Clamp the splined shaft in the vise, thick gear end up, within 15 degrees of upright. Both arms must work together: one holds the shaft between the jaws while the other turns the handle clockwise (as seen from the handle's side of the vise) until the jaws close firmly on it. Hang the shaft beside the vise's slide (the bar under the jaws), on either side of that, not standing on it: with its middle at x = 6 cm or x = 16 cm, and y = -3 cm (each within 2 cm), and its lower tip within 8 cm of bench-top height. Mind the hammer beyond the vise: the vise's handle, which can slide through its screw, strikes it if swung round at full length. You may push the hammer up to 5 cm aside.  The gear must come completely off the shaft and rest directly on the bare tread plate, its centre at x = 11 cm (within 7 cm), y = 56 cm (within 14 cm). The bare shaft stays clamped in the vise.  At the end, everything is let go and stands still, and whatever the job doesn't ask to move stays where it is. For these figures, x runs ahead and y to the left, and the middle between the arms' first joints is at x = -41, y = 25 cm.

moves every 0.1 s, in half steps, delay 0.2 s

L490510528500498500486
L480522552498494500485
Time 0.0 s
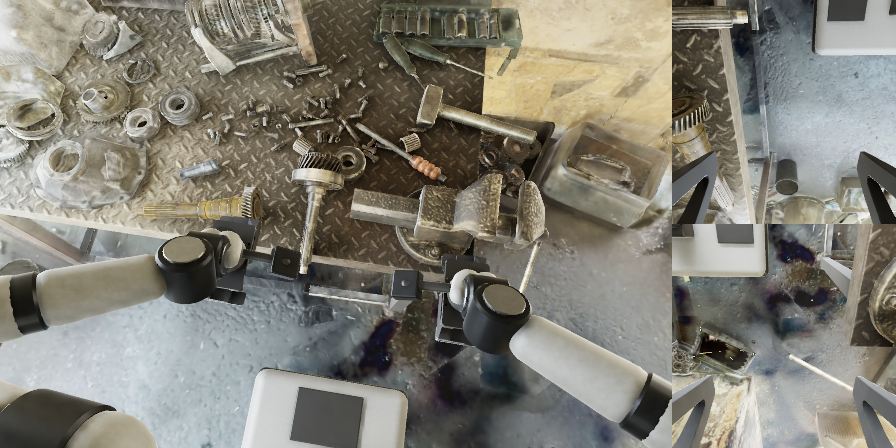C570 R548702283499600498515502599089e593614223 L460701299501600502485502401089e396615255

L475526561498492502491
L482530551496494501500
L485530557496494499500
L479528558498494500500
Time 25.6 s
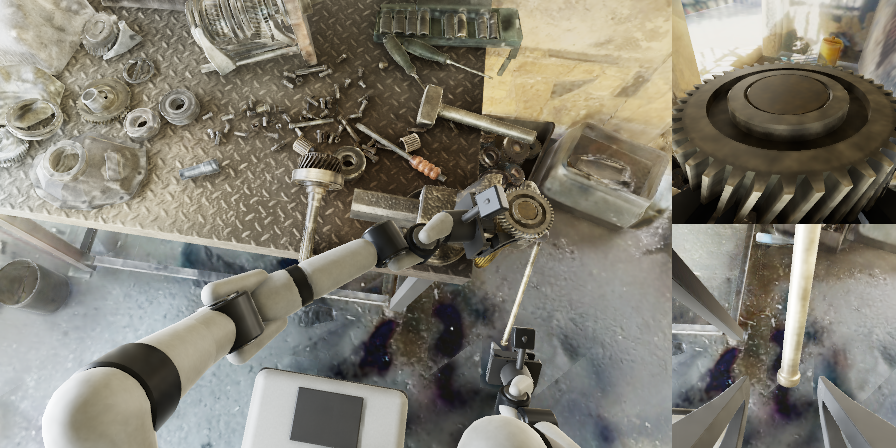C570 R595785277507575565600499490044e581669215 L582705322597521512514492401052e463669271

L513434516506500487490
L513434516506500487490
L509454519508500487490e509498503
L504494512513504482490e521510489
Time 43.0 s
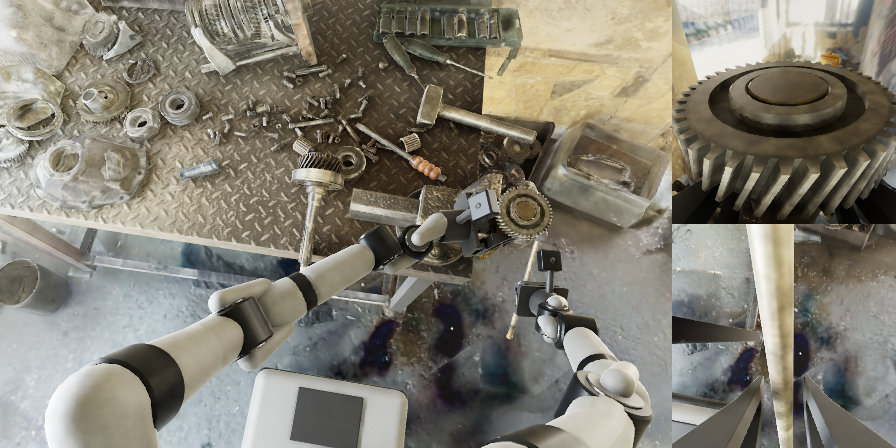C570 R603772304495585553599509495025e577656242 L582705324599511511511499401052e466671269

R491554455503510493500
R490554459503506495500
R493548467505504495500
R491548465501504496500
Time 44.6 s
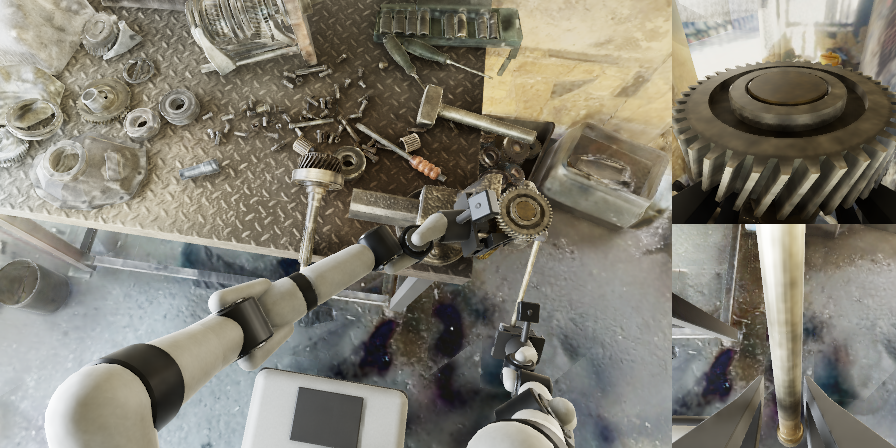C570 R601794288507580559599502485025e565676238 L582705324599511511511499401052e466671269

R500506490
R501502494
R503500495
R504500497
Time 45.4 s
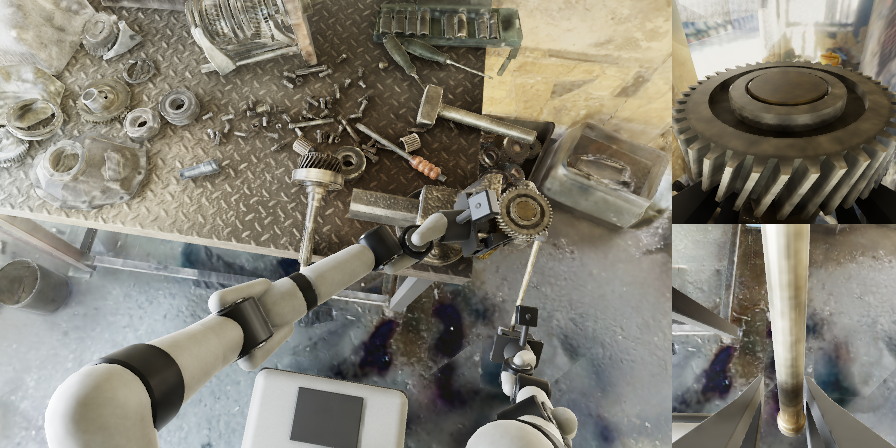C570 R601795287507581559599501486025e566677236 L582705324599511511511499401052e466671269

hold
hold
R500500498500500500474
R500500500500500500474
R496500503500500500487
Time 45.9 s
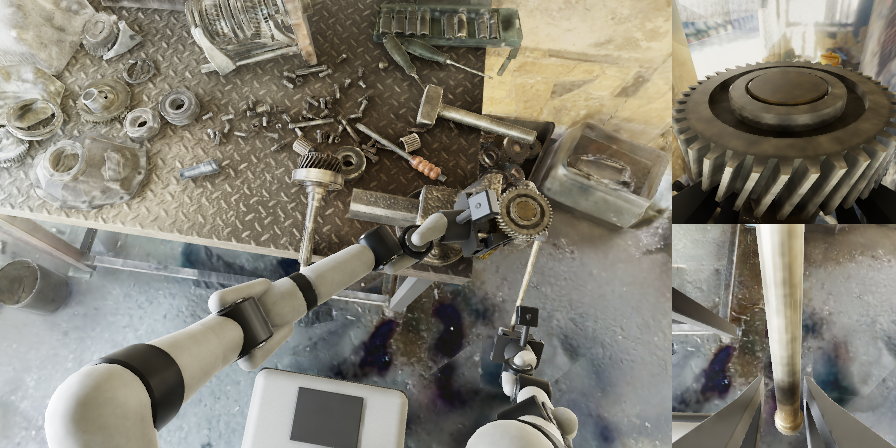C570 R602795286508581558599501485013e566677236 L582705324599511511511499401052e466671269

R494500503500500500489
R496500501500500500489
R496500503500500502489
R473494508503498506490
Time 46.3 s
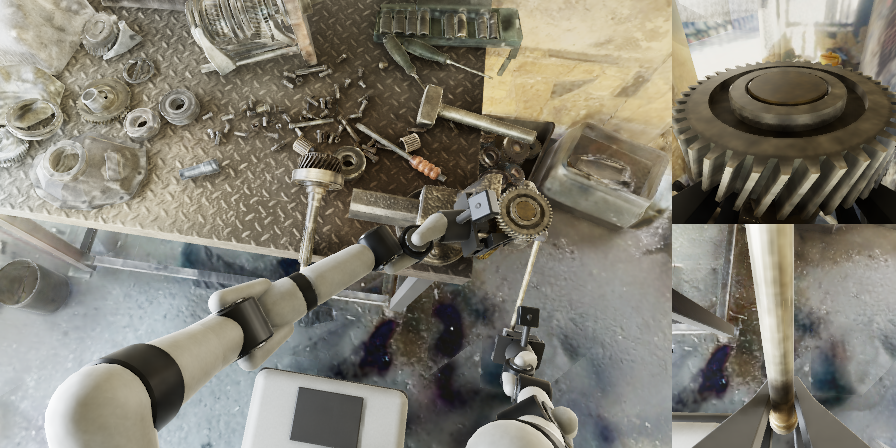C570 R602795286508581558599500485011e566676236 L582705324599511511511499401052e466671269

R488470502502498502490
R501464492500500500490e552458470
R503436477e605424435
R498410464
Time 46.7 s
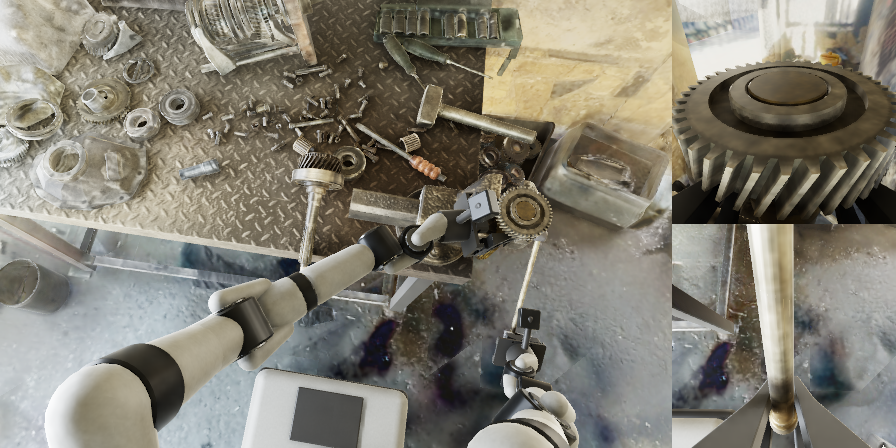C570 R602792284509582557599499485011e569671235 L582705324599511511511499401052e466671269

R500396462500500502490
R502388488502500500490
R504382501
R504380514504500501490
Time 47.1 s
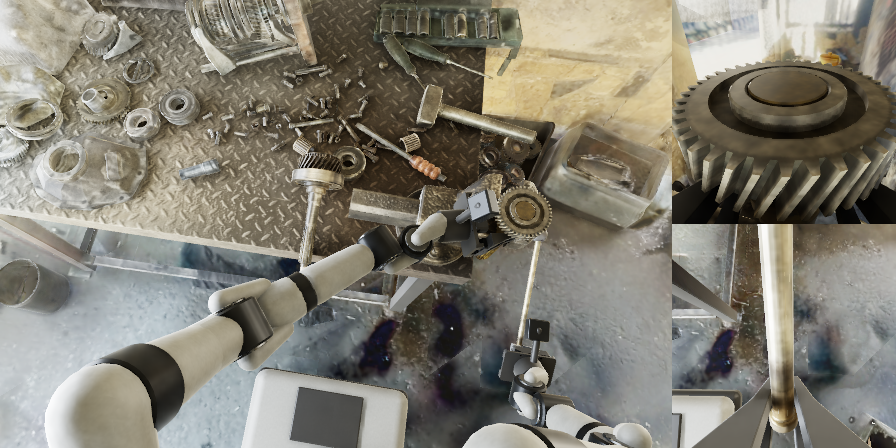C570 R600775274508584554599499485011e586653225 L582705324599510511511499401052e465671269

R507380517502502502490
R508382527
R510382539502502500490
R512384549
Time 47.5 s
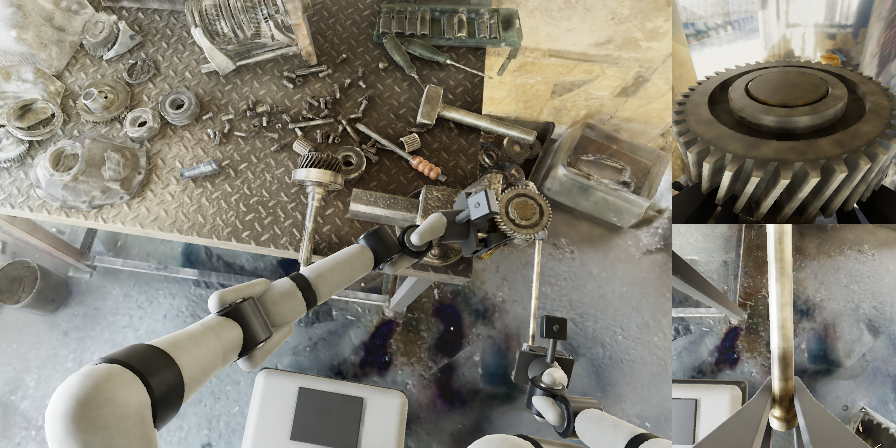C570 R599755274507585552599500486011e592634221 L582705324599510511511499401052e465671269

R513382559502502498490
R514386567497500494490
R515388571493496493490
R517392582492492489490
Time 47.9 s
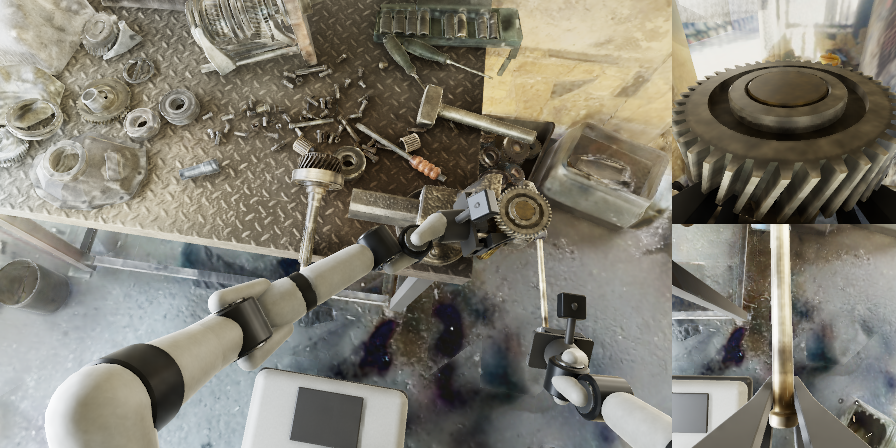C570 R600737280507588547599500486011e593620219 L582705324599510511511499401052e465671269

R519392596492490487490
R521400608492486487490
R516406619492482489490
R514432589501488492490
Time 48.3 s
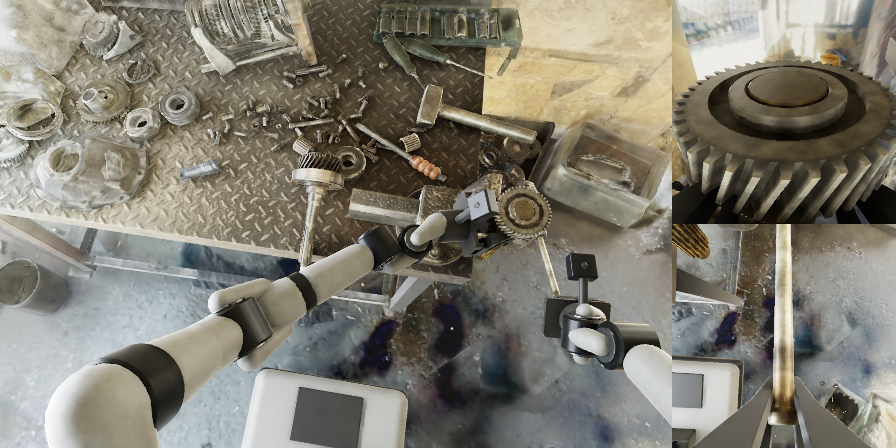C570 R602722291509593535600493493011e592612221 L582705324599510511511499401052e465671269

R507452560509496495490
R507468533510500496490
R507470531510500496490
R507470531510500496490
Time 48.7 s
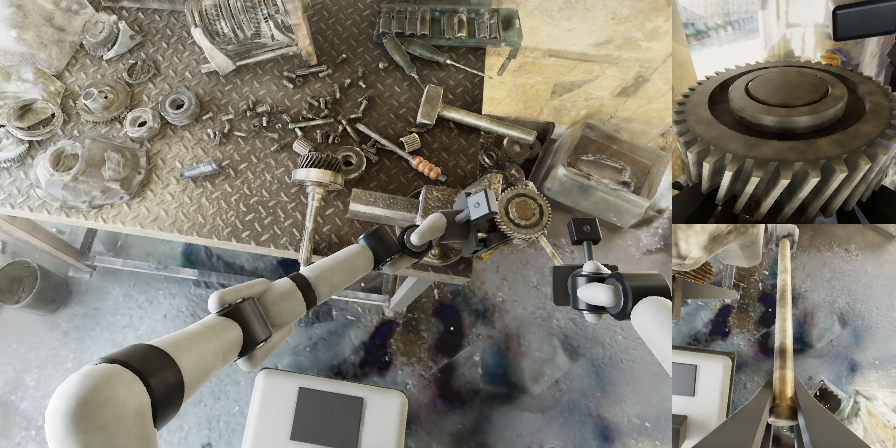C570 R603717298509595531600491498011e591611226 L582705324599510511511499401052e465671269

R507470531510500496490
R507472529510500496490
R506478525508500497490
R505486517506500497490
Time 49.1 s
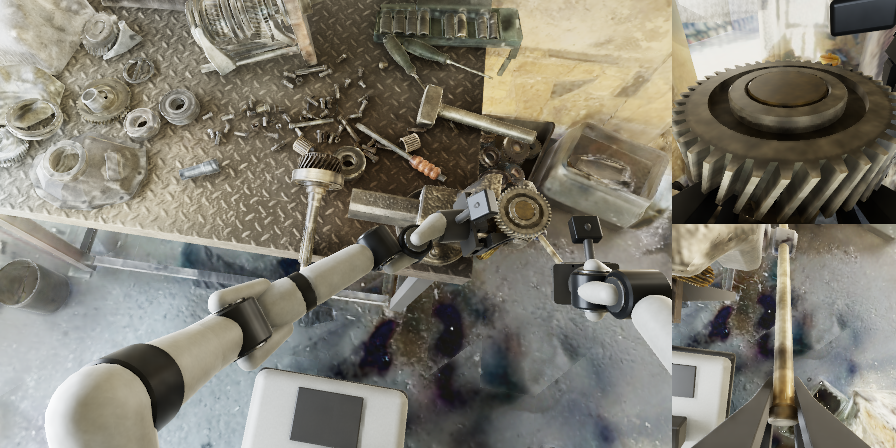C570 R603715300509594533600491498012e591611226 L582705324599510511511499401052e465671269

R502492510
R501496506
R503498504
hold
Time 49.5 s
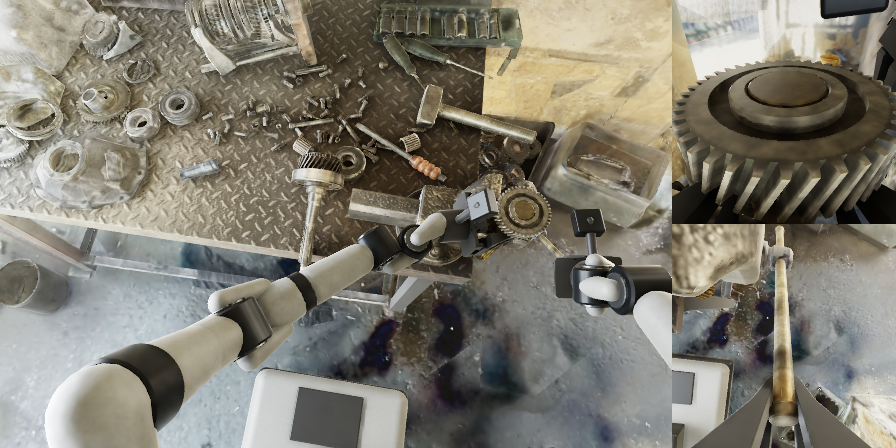C570 R604714302510593535599490498012e591611226 L582705324599510511511499401052e465671269

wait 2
R504490524486496502490
R505478548472492502490
R504480540478494501490
R504488536482494501490
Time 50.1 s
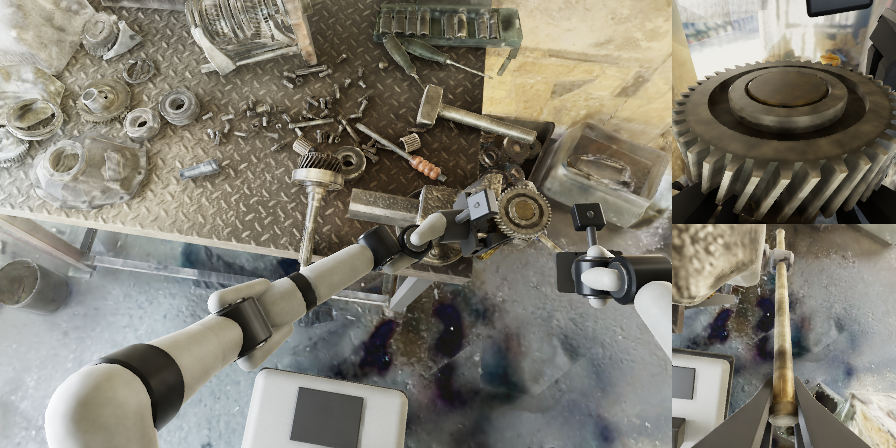C570 R604712306508596526600491502012e589612231 L582705324599510511511499401052e465671269

R507494531476494502490
R504492538478494501490
R501496522488496500490
R501498518490496502490
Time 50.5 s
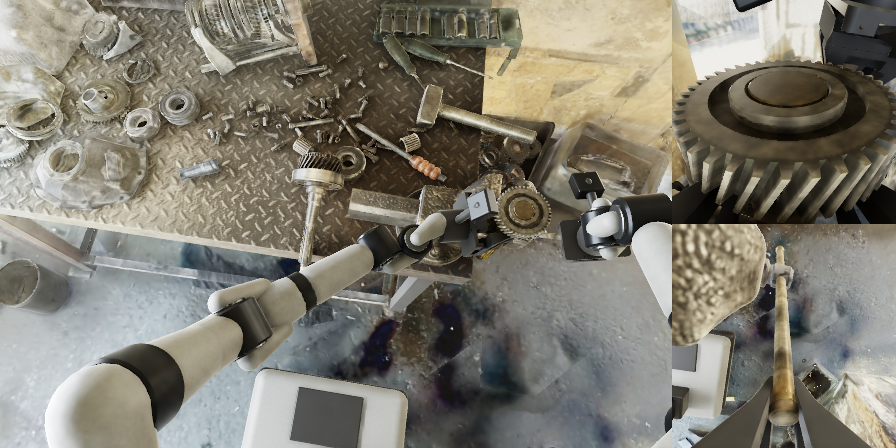C570 R606709313506599513600493507012e584614242 L582705324599510511511499401052e465671269

R501500518488496502490
R501498518488496502490
R500500514490496500490
R500500512490498500490
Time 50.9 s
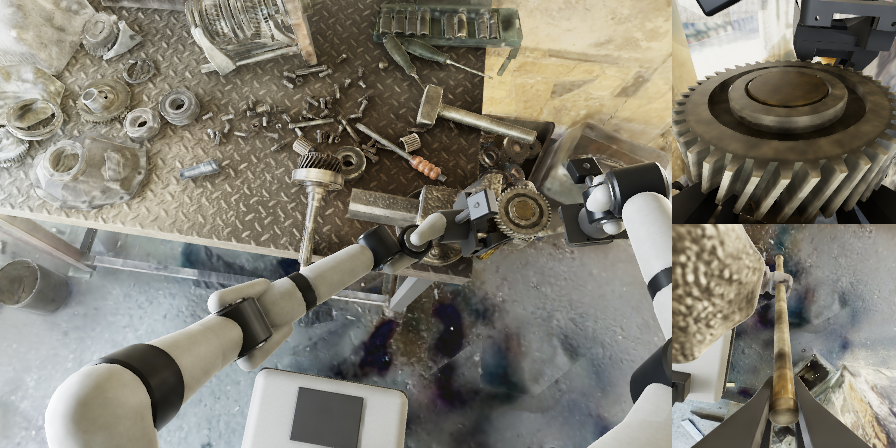C570 R606709317504600507599495509012e579616250 L582705324599510511511499401052e465671269

R500500510492498499490
R502500510494498499490
R502500510494496501490
R502500510492496499490
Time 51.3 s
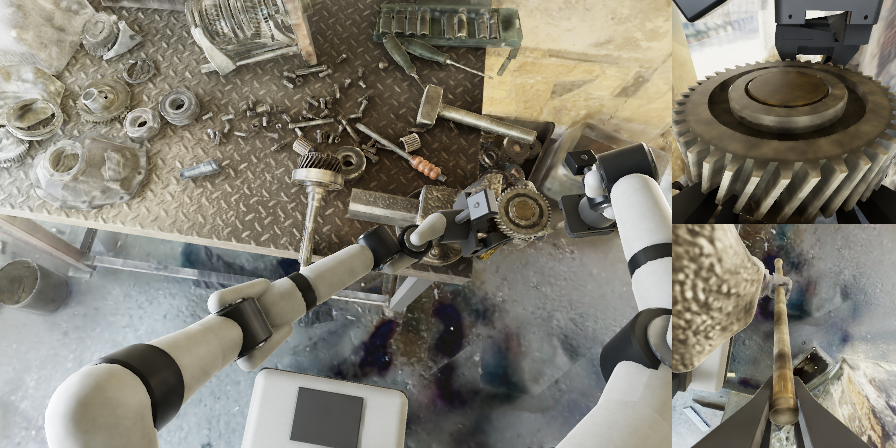C570 R607708320504600502599496510012e574617256 L582705324599510511511499401052e465671269

R501500506
hold
R501500496
R501500496
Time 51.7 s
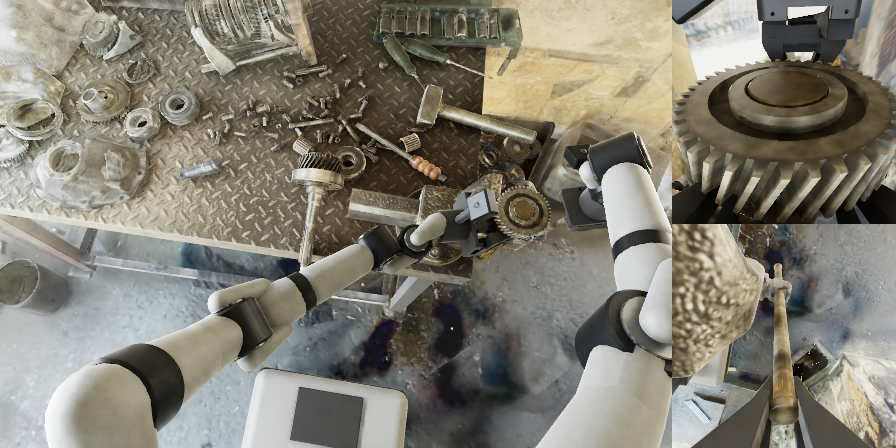C570 R607708321503600499599497511012e570618259 L582705324599510511511499401052e465671269

R503502495
R503502495
R503502495
R503502495
R503502495
R503502495 L504498499
R501502496
R503502495
R503502495
R504508524505506503490
R506506552509510509490
R500516538505506507490
R496536529505506505490e502546514
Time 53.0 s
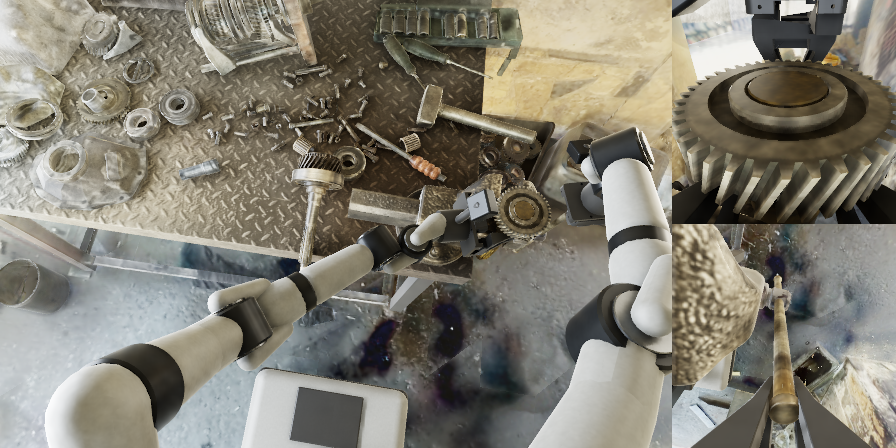C570 R607706328499600505600501506012e568620262 L581705324599510511511499401052e465671269

R500538516505504503490
R503540532510506502490
R505540546523508503490
R506546554533508501490
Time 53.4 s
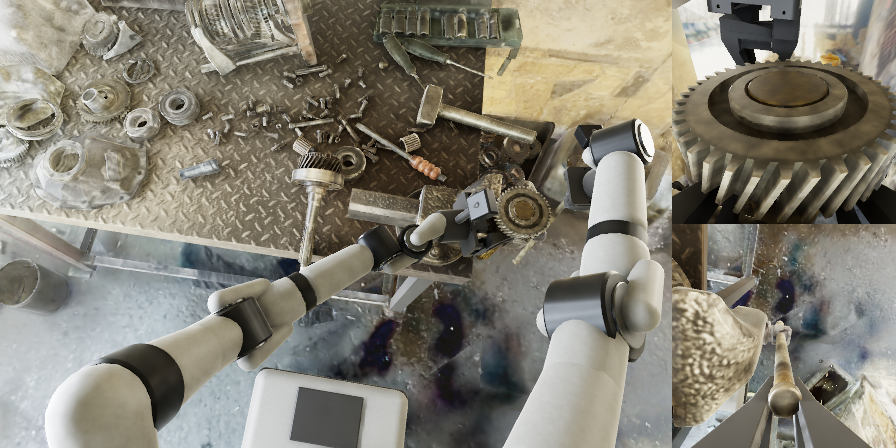C570 R608709334495599511600505500012e566626266 L581705324599510511511499401052e465671269

R505552544534506499490
R502550538535506501490
R502542512518504501490e516520483
R499542506516502500490e519526481
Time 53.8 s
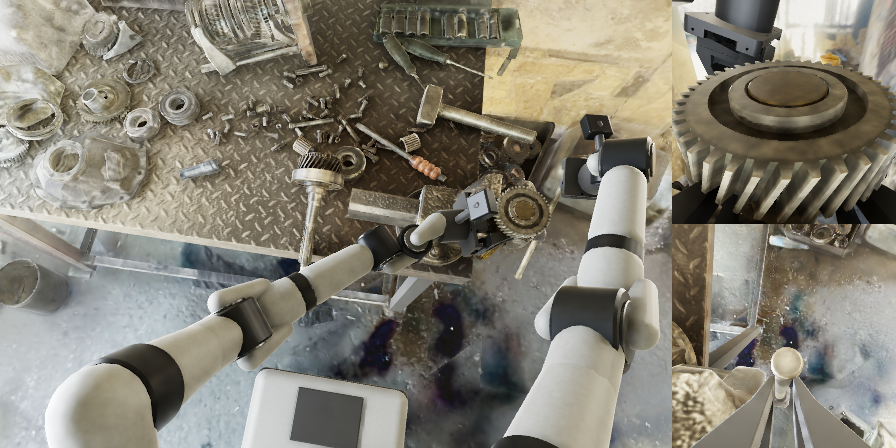C570 R609715346496593537600507495012e568631264 L581705324599510511511499401052e465671269

R497552505518502499490
R497564496514504500490
R495562483
R492566477500502502490 L504502499
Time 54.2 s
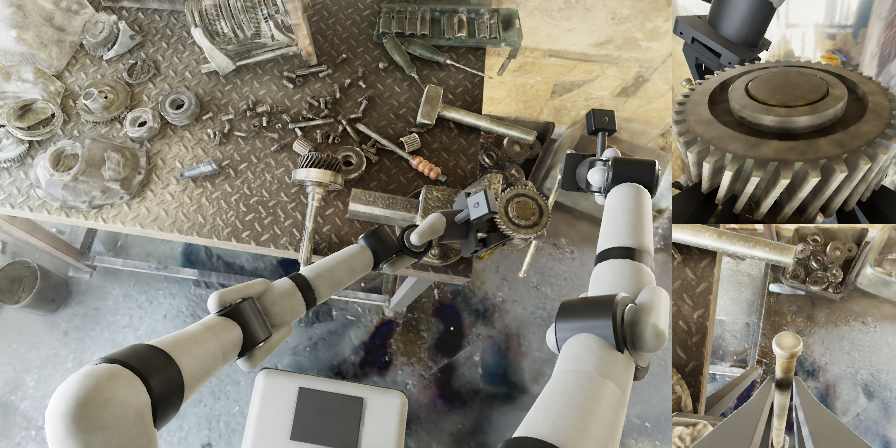C570 R611713353498584554600507493012e570632262 L581705324599510511511499401052e465671269

R492570475502502502490 L504502499
R492572473500500502490 L504498499
R491574467496500503490 L504498499
R491574467494500503490 L504500499
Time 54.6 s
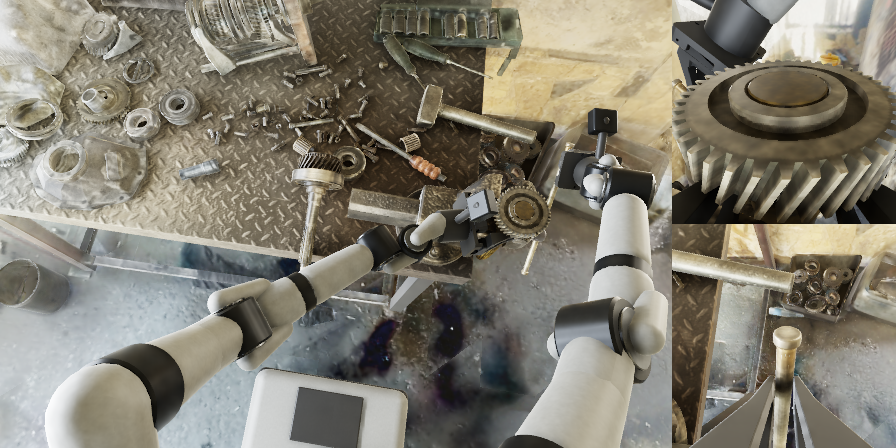C570 R611714356499578562599507492012e571634261 L581705324599510511511499401052e465671269

R493574467494500503490 L504504499
R489578465494500503490
R486578464492500501490 L504498499
R487580457486500502490 L504498499
